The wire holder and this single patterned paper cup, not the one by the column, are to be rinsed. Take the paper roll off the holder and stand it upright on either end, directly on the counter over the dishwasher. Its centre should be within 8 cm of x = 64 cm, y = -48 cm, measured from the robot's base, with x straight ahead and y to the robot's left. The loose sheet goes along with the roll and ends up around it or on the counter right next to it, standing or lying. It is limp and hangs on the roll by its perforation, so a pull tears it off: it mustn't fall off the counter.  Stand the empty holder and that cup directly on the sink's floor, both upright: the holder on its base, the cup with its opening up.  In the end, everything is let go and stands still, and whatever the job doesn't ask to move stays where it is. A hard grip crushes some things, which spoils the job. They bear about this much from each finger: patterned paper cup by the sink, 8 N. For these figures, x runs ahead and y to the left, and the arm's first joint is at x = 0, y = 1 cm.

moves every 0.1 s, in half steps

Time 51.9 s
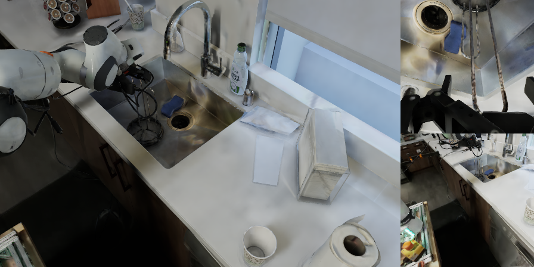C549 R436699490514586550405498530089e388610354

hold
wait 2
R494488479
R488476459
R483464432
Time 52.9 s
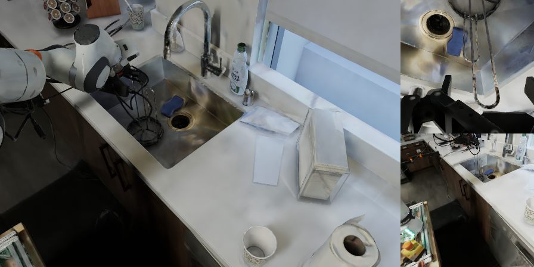C549 R435692477514586549405497531089e385602343

R524492394501514496500
R536496396504518495500
R545500401504520495500
R549502402506522495500
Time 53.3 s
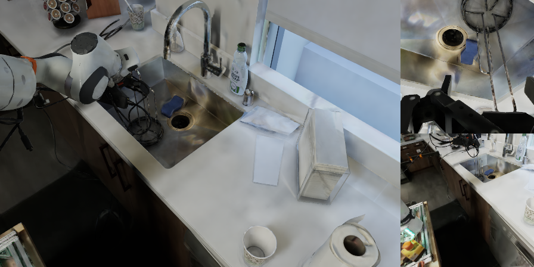C549 R440691463517587547407498538089e382597335

R537500428506518495500
R536498430506518495500
R539498428506518495500
R546498420506520494500
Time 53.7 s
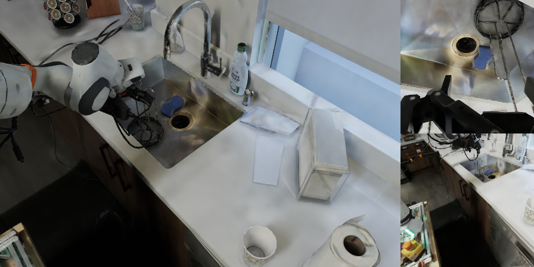C549 R446692453521587545411498545089e381595329

R539498435506516494500
R540496431506516494500
R541496429506518494500
R547496420506520494500
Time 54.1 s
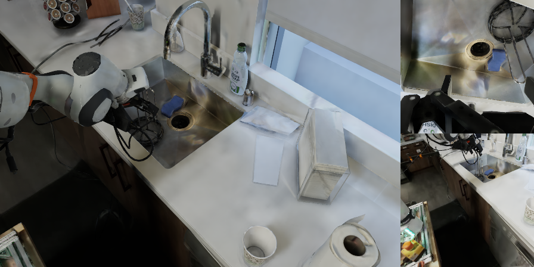C549 R452693442524586544414498552089e380593324

R538496436504516493500
R540494433504516493500
R542494431506518494500
R549494423506520494500
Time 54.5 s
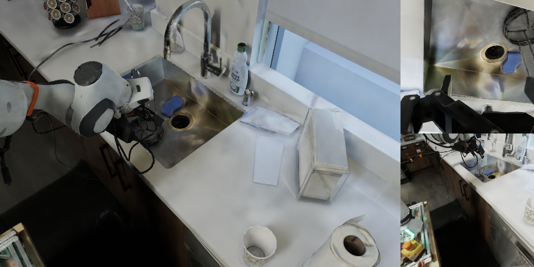C549 R458693432528587541419499558089e379592319

R538494438506516494500
R539494435507516492500
R540494433507516492500
R547496422506518494500
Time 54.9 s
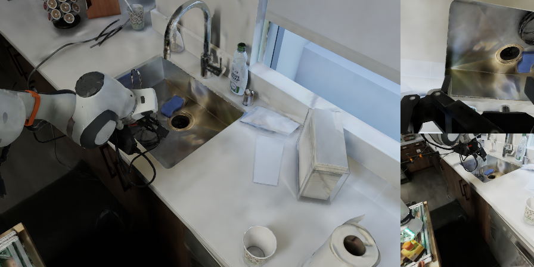C549 R464694421532586539423499564089e378591315

R538494438506516494500
R540492437506516494500
R541492435506516494500
R546494426506518494500
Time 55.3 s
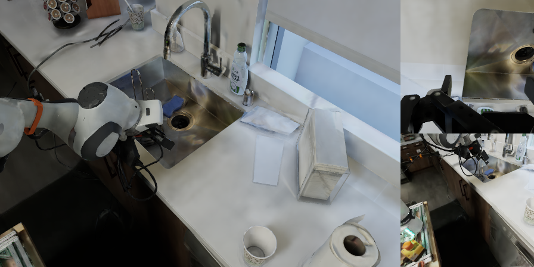C549 R470694411535586537429499570089e377590312

R539494441505516491500
R540494439505516491500
R541494435507516492500
R546494426506518494500
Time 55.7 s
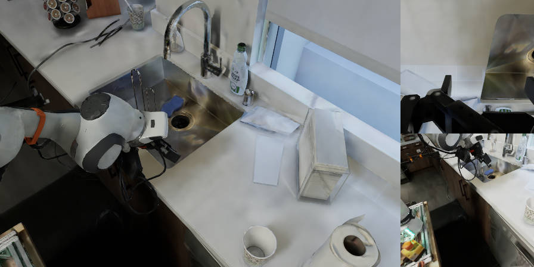C549 R476695401539586534434500575089e376590309

R537492442506514494500
R540492439506514494500
R540492437507516492500
R548494427505518491500
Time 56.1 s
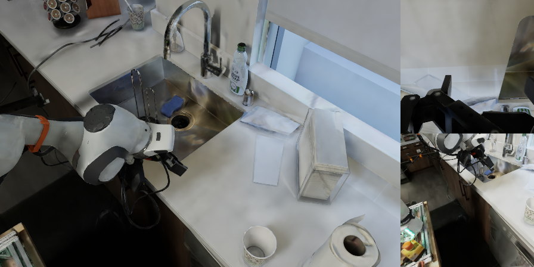C549 R481695391541586531440500580089e376590307

R539492441505514491500
R540492439504514493500
R542492438506516494500
R550492427505518491500
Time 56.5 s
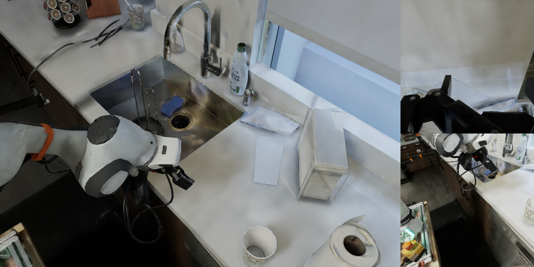C549 R487695380544585528447500585089e375590305

R540492443505514491500
R541494441505514491500
R542494440504516493500
R550494427504518493500
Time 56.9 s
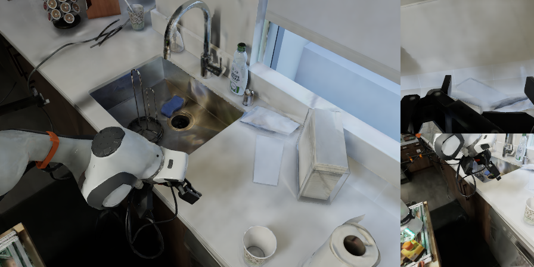C549 R493696370547585524453500588089e376590304

R540494443504514493500
R544494440505514491500
R546494439505514491500
R553496429503516490500
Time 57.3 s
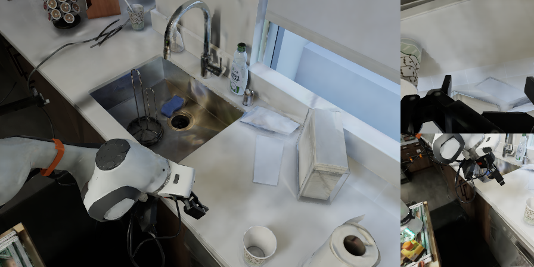C549 R498696360549585521461500592089e376590303

R545498443502512492500
R549500442502512492500
R555500437501514490500
R564500428501516490500
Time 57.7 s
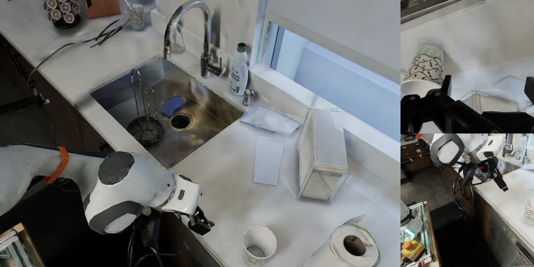C549 R503696350551584518468499595089e377590302

R557502442500512492500
R561502445500512492500
R559500451500510492500
R561500452499510491500
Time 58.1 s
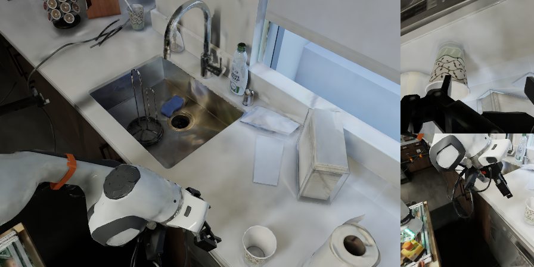C549 R507696341552584515474499597089e378590302

R558500455499510491500
R554500460499508491500
R545500476499506491500
R542498479499504491500
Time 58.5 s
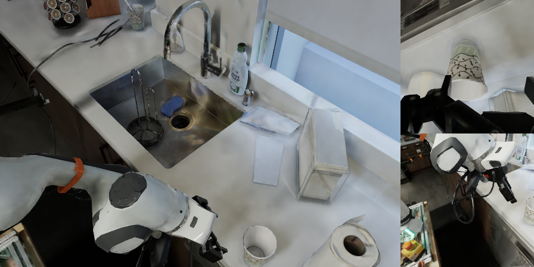C549 R511697335553584513478499598089e380591302

R539498483499504491500
R539498481499504491500
R539498481499504491500
R539498481499504491500
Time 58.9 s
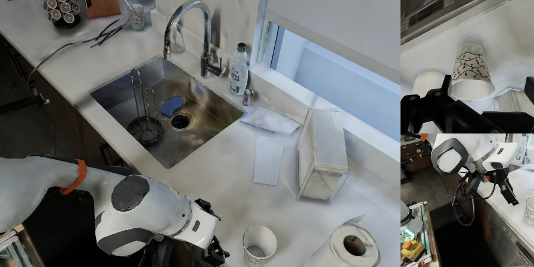C549 R513697333553584511481499598089e381591303

R539498481499504491500
R537498482499502491500
R534498485499502491500
R532496491499500491500
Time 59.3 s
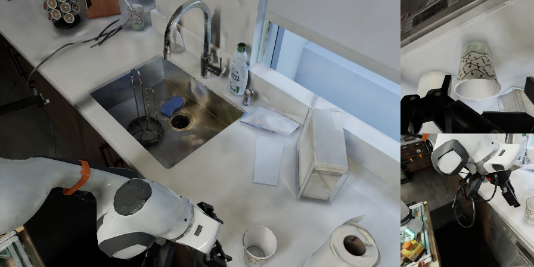C549 R514697330553584511482499598089e382591303

R531496495499500491500
R528496496499500491500
R528496498499500491500
R528496498499500491500
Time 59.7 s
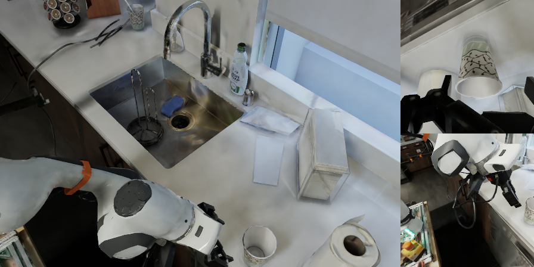C549 R515697330554583511482499598089e383591303

R523498499498500493500
R516500501
R510500503
R503500503
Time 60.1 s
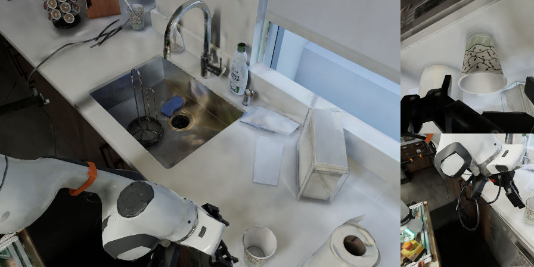C549 R518697330556582510482500598089e385591305

R499498504
R497498503
R496498501
R496498501
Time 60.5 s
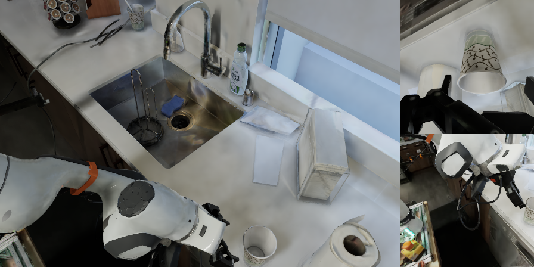C549 R518697330557582510482500598089e385592305

R496498499
R496498501
R496498501
R496498501
R496498501
R505522504
R515544507
R531570509
R543592511
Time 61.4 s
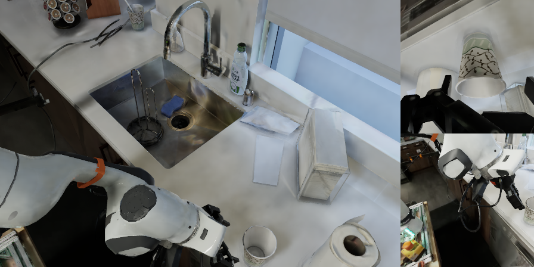C549 R519701331556582512482498598089e388592308

R549590511
R560578510
R568564504
R557542499
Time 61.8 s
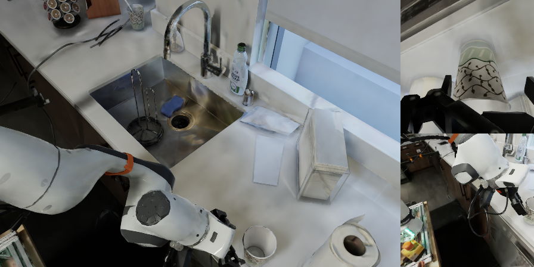C549 R524711333556582511482499598089e398596315

R557530499
R552522501
R549520505
R538520505
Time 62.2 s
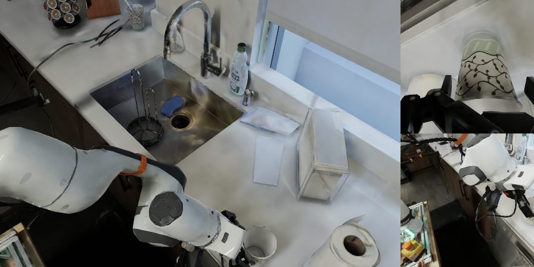C549 R530713334557582510482500598089e403599317

R534520504
R530520503
R529520503
R529520503
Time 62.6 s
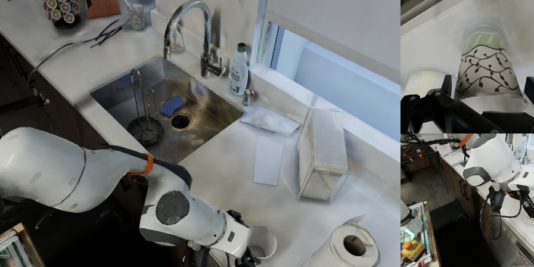C549 R534713334558581510482501598089e406601318

R528520504
R526520504
R518520503
R512518502
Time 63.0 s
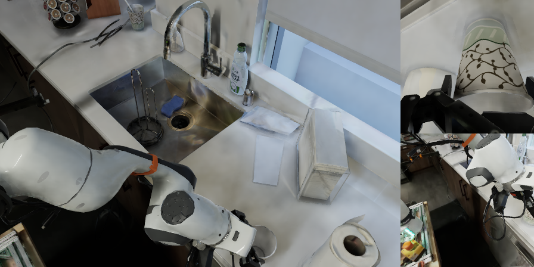C549 R537714334558581509482502598089e408602319

R508518502
R506516502
R504516501503500505500
R504514501
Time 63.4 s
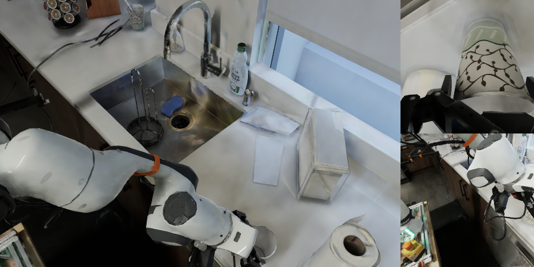C549 R537715334557581510483501598089e409603319

R504510501
R502506501
hold
hold
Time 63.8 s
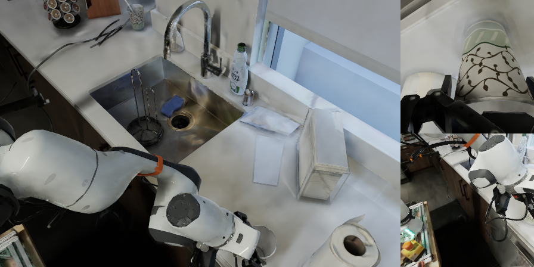C549 R538716335556582510482500598089e410603319

hold
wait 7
R498498499500500500491
R498498499500500500491
R498498499500500500493
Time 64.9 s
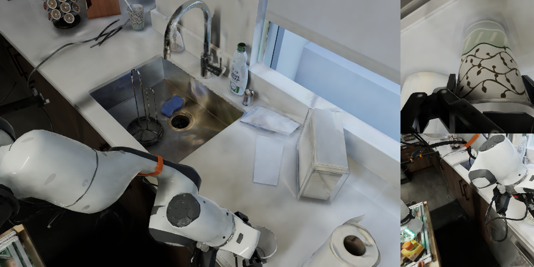C549 R538716335556582510482500598079e410603319

hold
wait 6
R498482501
R498464501
R498442508
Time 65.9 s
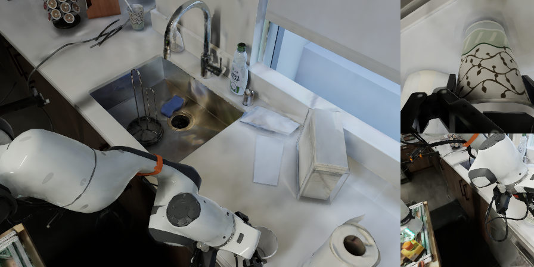C549 R538714334556582510482500598079e409603319

R498424514
R498420520
R497424522
R497448516
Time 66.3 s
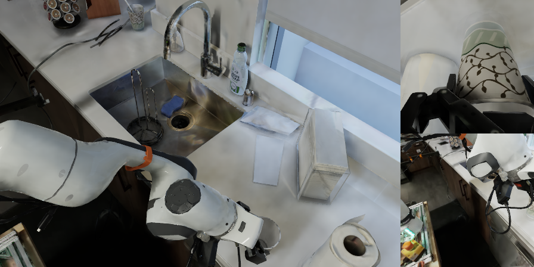C549 R538703336556582511481500598079e403599318

R499472510
R500490506
R501498504
R501500504
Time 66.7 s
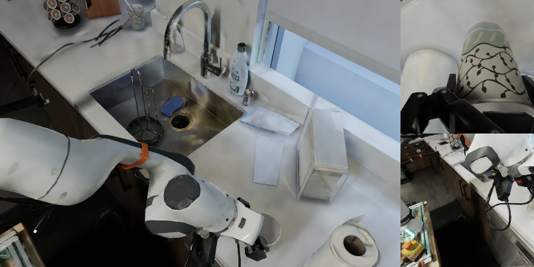C549 R537701336556582511481500598079e401598318

R501500504
R501500504
hold
hold
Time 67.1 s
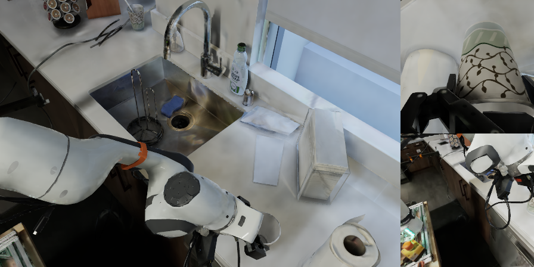C549 R537700337556582510482500598079e401598318

hold
hold
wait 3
R495500524500496500500
R487500548500492500500
